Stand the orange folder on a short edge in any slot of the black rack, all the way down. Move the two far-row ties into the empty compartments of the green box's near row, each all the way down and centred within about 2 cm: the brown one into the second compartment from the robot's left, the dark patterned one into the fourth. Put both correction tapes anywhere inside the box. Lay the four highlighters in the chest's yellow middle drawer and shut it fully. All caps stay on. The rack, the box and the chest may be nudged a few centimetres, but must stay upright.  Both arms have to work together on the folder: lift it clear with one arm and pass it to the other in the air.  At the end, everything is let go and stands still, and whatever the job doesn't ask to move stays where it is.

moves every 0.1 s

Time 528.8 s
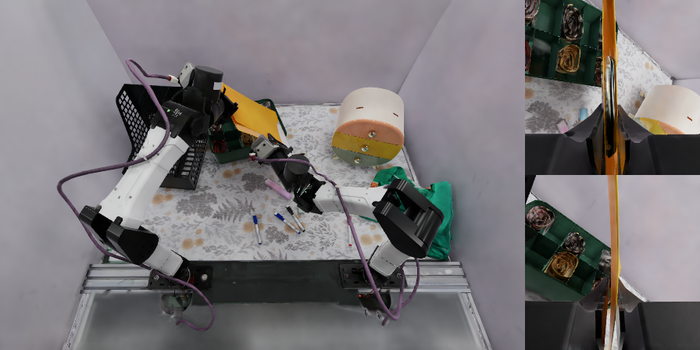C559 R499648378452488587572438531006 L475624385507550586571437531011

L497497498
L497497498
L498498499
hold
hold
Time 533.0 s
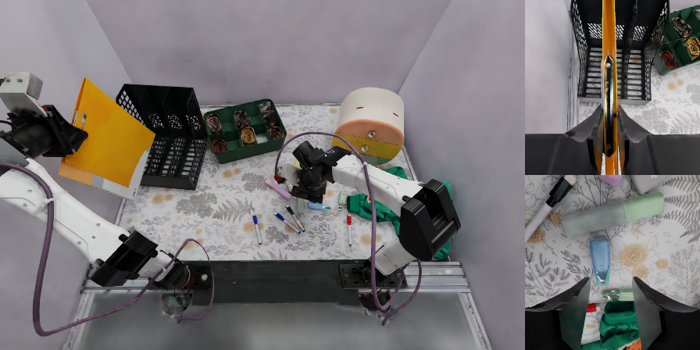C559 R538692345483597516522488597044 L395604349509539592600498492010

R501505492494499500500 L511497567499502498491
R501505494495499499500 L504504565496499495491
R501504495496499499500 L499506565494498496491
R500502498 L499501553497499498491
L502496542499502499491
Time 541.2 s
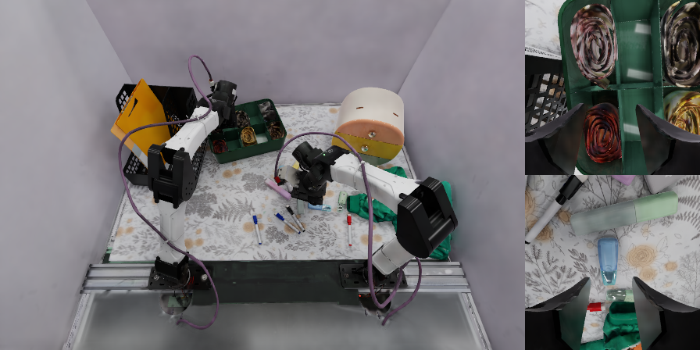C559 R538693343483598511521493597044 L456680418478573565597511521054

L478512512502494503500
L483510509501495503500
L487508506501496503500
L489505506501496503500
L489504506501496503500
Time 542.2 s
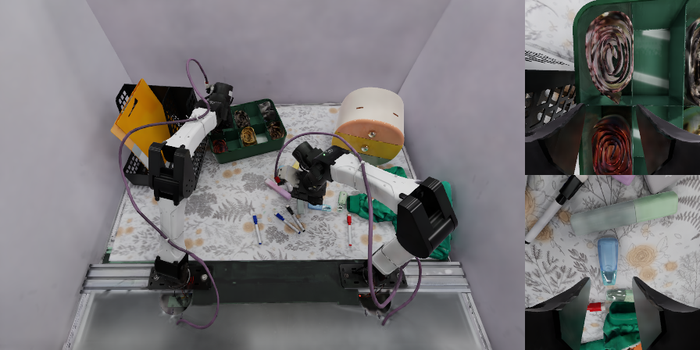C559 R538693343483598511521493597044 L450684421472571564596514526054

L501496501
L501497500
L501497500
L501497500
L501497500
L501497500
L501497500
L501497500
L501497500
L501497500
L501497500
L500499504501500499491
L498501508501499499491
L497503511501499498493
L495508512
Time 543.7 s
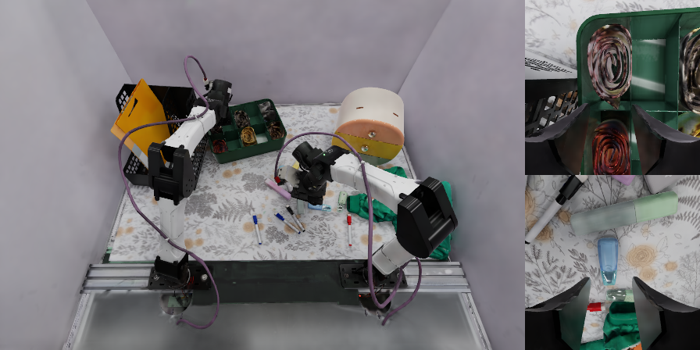C559 R538693343483598511521493597044 L449681423472569567595512527045

L494516509
L495519506
L497518503
L498515503
L499512502
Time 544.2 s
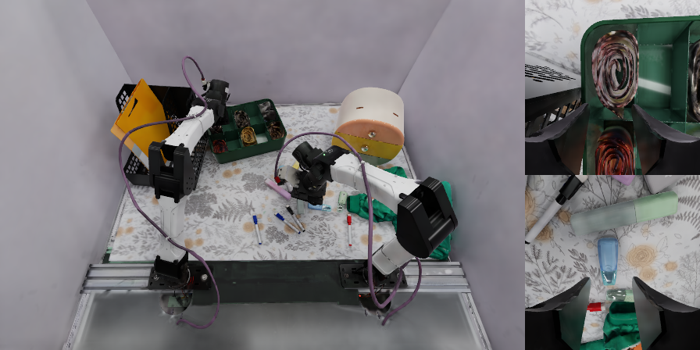C559 R538693343483598511521493597044 L447683425472570566595512528045

L499512501
L500513500
L501513499
L501514499
L501514499
L501513499
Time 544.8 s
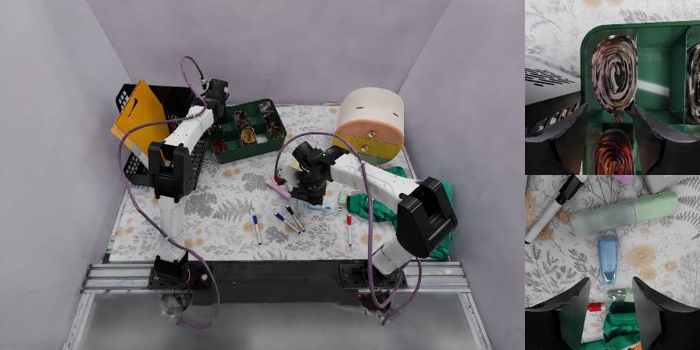C559 R538693343483598511521493597044 L447683426473569567595511528045

L500514498
L499513497
L499509497
L499503499
hold
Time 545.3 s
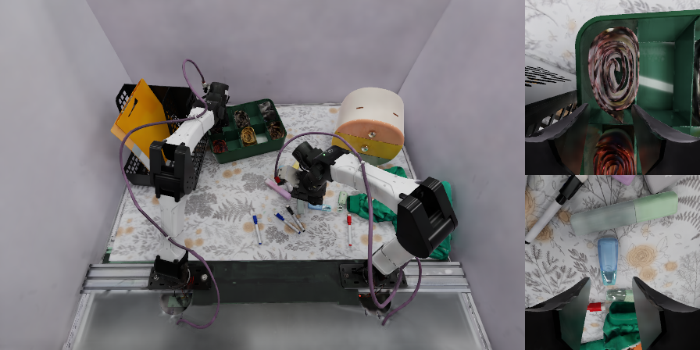C559 R538693343483598511521493597044 L447687425473571565596512527045

L500498500
L500498500
L500498500
L500498500
L500498500
L500498500
L500498500
L500498500
L500498500
L498500501502499500500
L496502503
L496507502
L496508502
L497509502
L498509503500500500500
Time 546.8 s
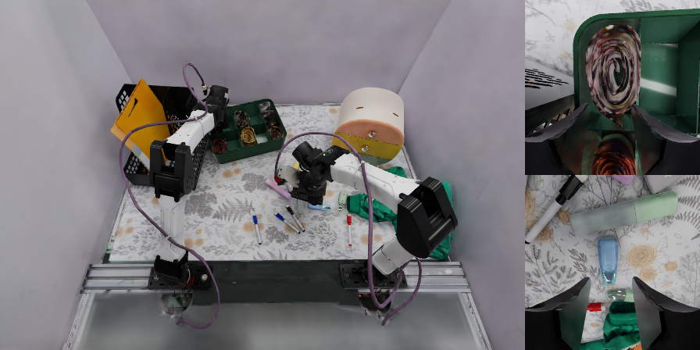C559 R538693343483598511521493597044 L446690426473570566595511528045

L497507504
L496507506498500501500
L496506511
L496504516500500500500
L496501514
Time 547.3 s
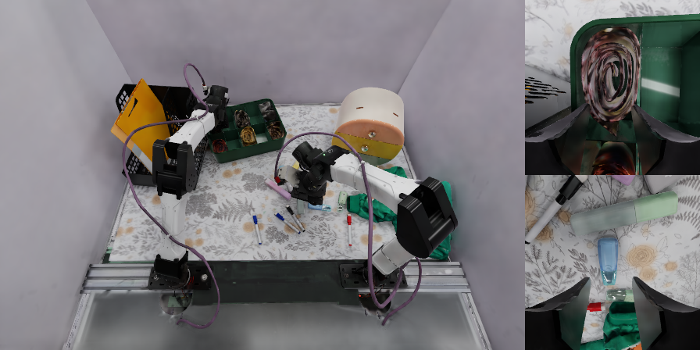C559 R538693343483598511521493597044 L446692428472571565595512528045

L497502511
L497502508
L498502506
L498502505
L499502505
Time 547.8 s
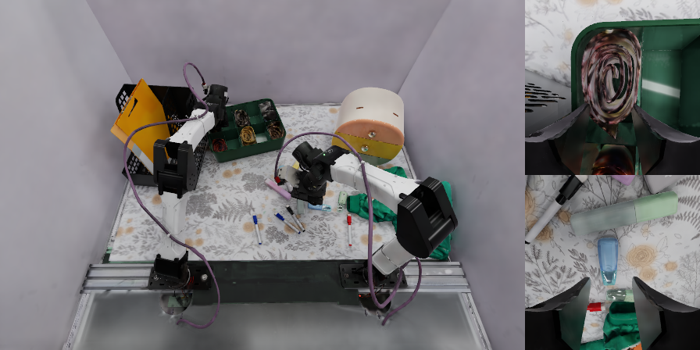C559 R538693343483598511521493597044 L445692430472570565595512527045

L499501504
L499501504
L499501501
hold
hold
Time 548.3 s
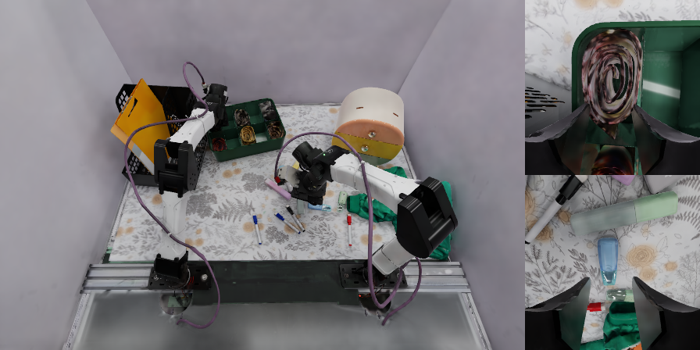C559 R538693343483598511521493597044 L445692431473570566596511527045

hold
L499501500499500500495
L499501500499500500495
L500501500499500500492
L500501499500500500492
L501500498500500501492
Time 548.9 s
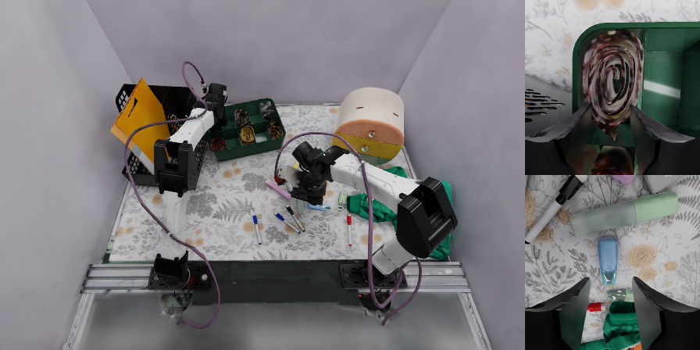C559 R538693343483598511521493597044 L445692431473571565596511527040

L501501498500500501492
L501500498500500500495
L501500498500500500495
L501497498499501501506
L501494497498502501500
L501489498498503501500
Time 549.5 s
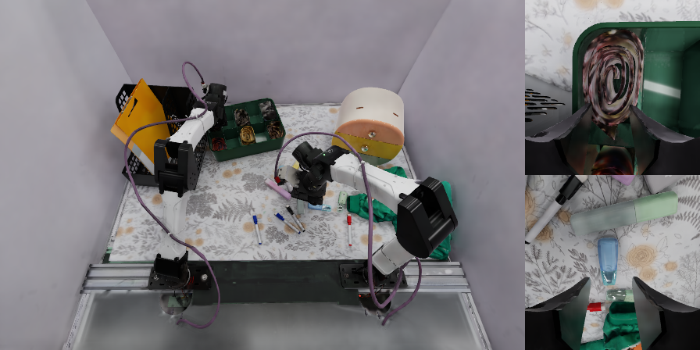C559 R538693343483598511521493597044 L445692431473571565596511527039

L501484499498503501500
L501478500500503501500
L501474502501503501506
L501471502502503501500
L501465502504502501500
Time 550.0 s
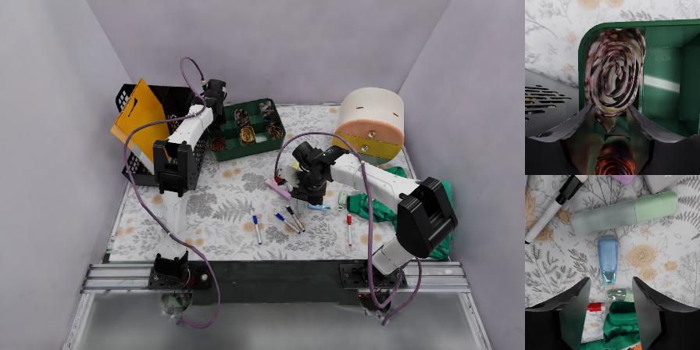C559 R538693343483598511521493597044 L445689430474572564596513525034

L501461502505502501506
L501458501506502501500
L501450500508502501500
L502442499510502501506
L503436497512502501500
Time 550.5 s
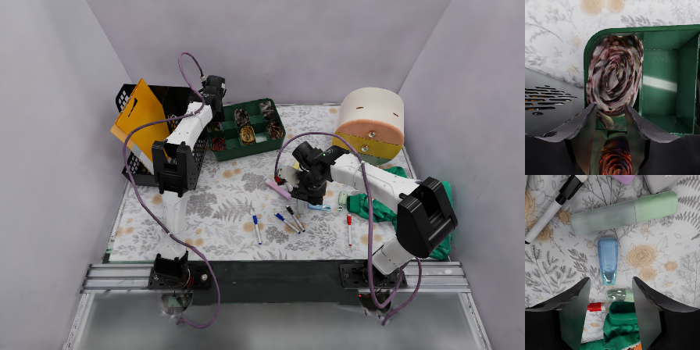C559 R538693343483598511521493597044 L445684430474572565596513524029

L503428495514502501500
L504434496513501501506
L503448497511501501500
L502465498507501502500
L502476499505501502506
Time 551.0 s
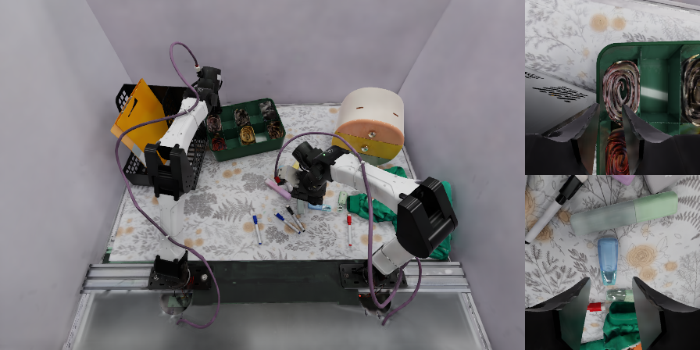C559 R538693343483598511521493597044 L444672430474566570596511525024

L503478499505501502500
L503478499505501501500
L503478499505500501506
L503480499504500500500
L501484500504500500500
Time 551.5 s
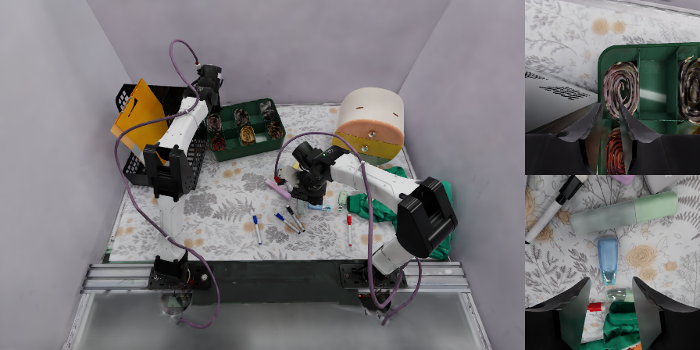C559 R538693343483598511521493597044 L445668429474564572596512525018

L500491501502500500506
L499497501
hold
L500501501500500500506
hold
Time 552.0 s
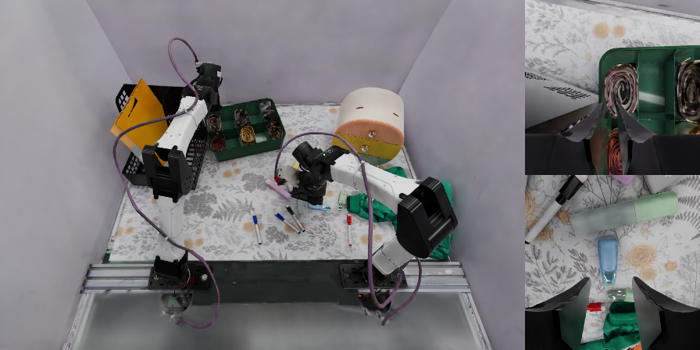C559 R538693343483598511521493597044 L445666429474563573596512525012

hold
L500501501500500500506
hold
hold
L500501501500500500506
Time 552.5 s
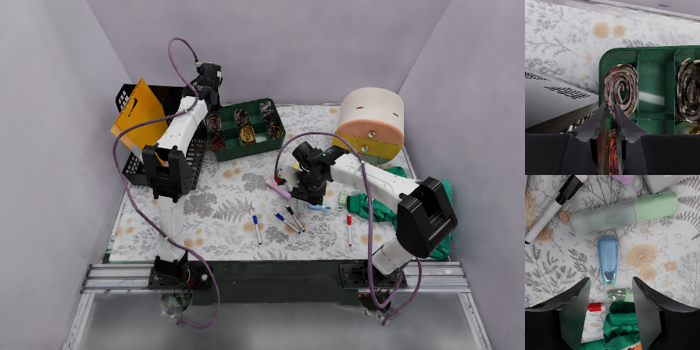C559 R538693343483598511521493597044 L445666429474563573596512525007

hold
hold
L501501501500500500506
hold
hold
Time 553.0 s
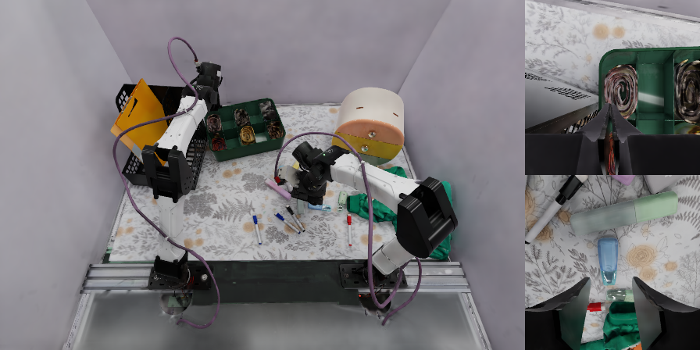C559 R538693343483598511521493597044 L445666429474563573596511525001

L499503501500500500506
L499503500
L500503500
L501505499
L500505499
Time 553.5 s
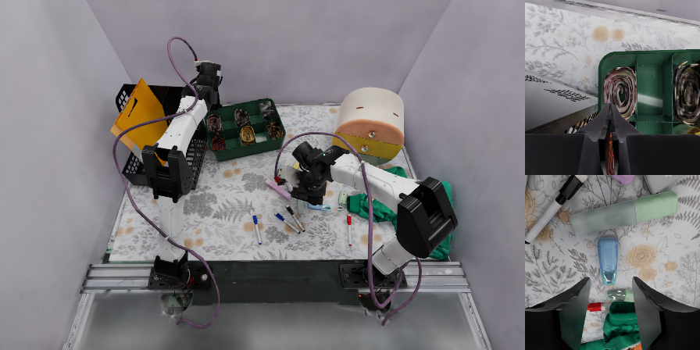C559 R538693343483598511521493597044 L445665430474562574596511525000

L499505498
L499505498
L500506498
L500504498
L500503498
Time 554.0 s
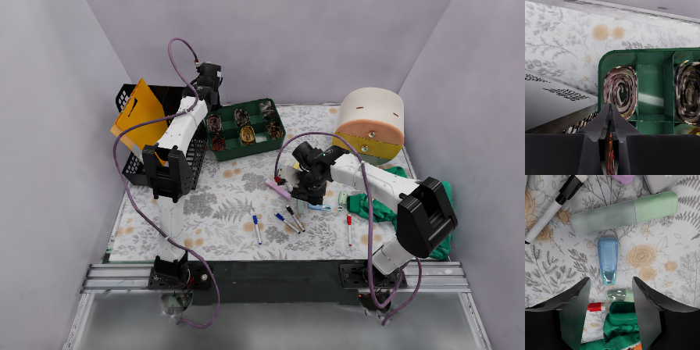C559 R538693343483598511521493597044 L445666430474562574596511525000

hold
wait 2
L500498500
L500498500
L506505498498500499530
L512512496496499499530
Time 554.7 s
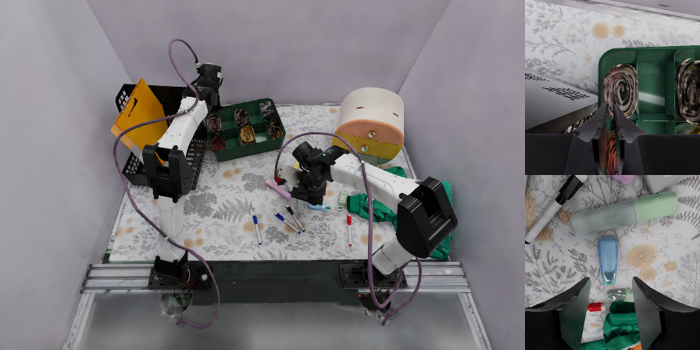C559 R538693343483598511521493597044 L445667429474563573596512525006

L517518495495499498540
L520523494494499498537
L518529495494499497531
L513534495494498497515
L508539493493497498500
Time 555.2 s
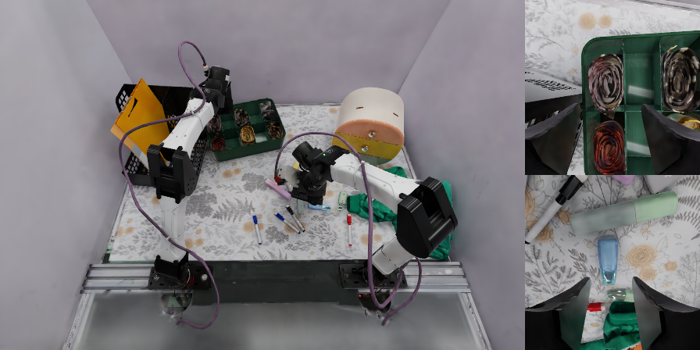C559 R538693343483598511521493597044 L451669427476565572597511522065

L507542492492497498500
L505535494494498498500
L505529498496498498500
L504527499496498498500
L503524500496498498500
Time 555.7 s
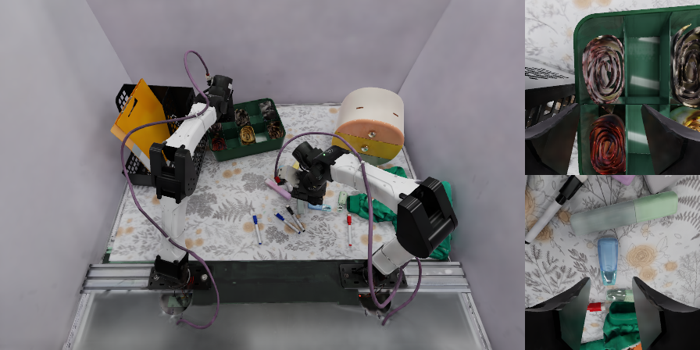C559 R538693343483598511521492597044 L451678424475570567597513522065

L503521501497498498500
L503521501497498498500
L503521501497498498500
L503521500497498498500
L503521500496499498500
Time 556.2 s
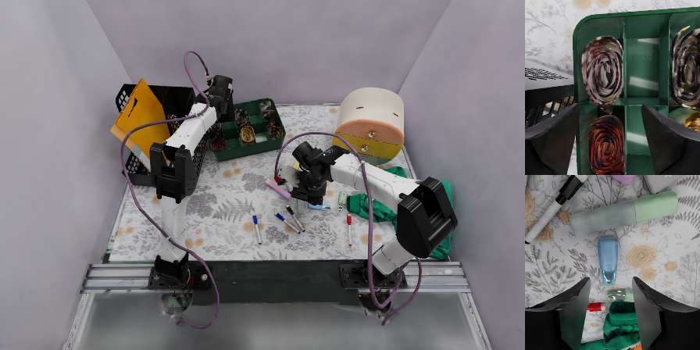C559 R538693343483598511521492597044 L452679425475570567597512523065

L502521500496499499500
L502518500497499499500
L502511500
L502502499
L502497500
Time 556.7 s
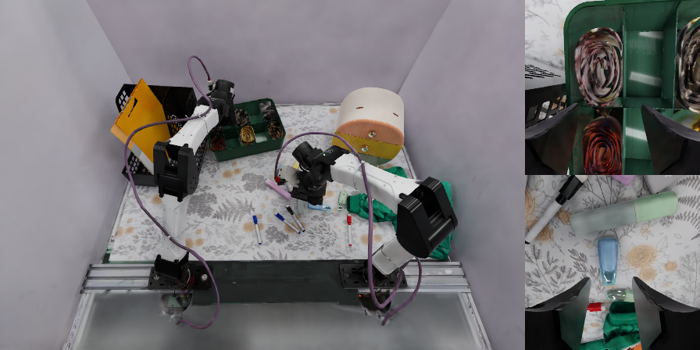C559 R538693343483598511521492597044 L452684425474572565596513524065

L502497500
L501497500
L501497500
L501497500
L501497500
L500497500
L500497500
L500497500
L499497500
L496499502501500500494
L493501504501501500494
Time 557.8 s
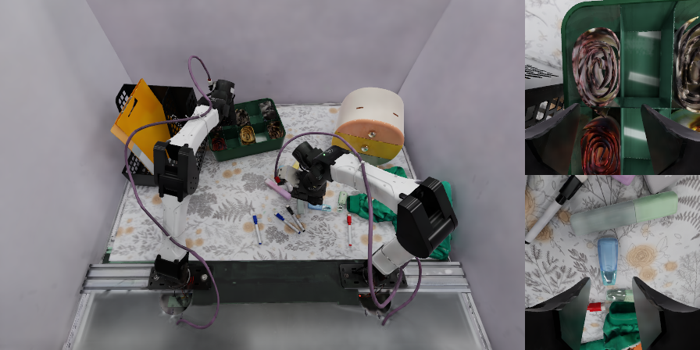C559 R538693343483598511521492597044 L452685425475572565596512524062

L492502504501500500495
L493502503
L491501502
L489502502500500501500
L489500501
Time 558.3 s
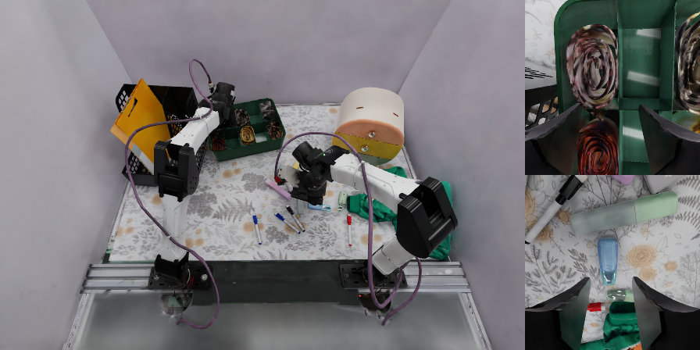C559 R538693343483598511521492597044 L452687425476572565597511523060

L490496502
L491496502
L492496501
L492496501
L493496501
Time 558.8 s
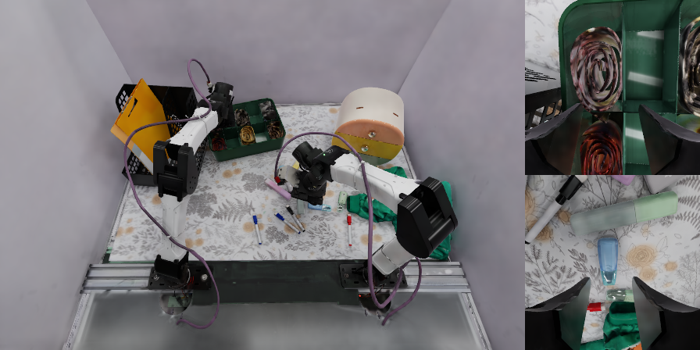C559 R538693343483598511521492597044 L451687425476572565597512524060

L495496501
L498496500
L500496500
L501496500
L501496500
L501496500
L501496500
L501496500
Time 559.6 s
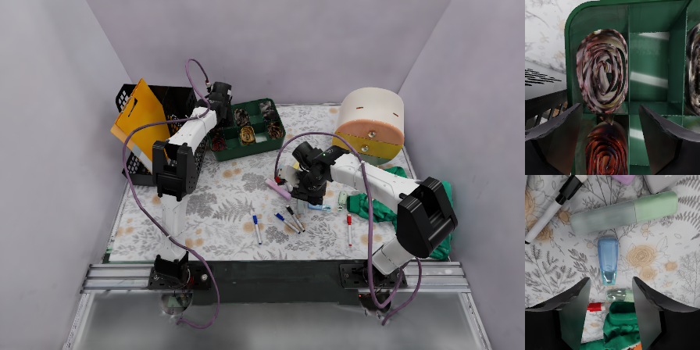C559 R538693343483598511521492597044 L450687425475572565596512523060

L501497500
L501498500
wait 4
L500503501
L499505502
L498507502
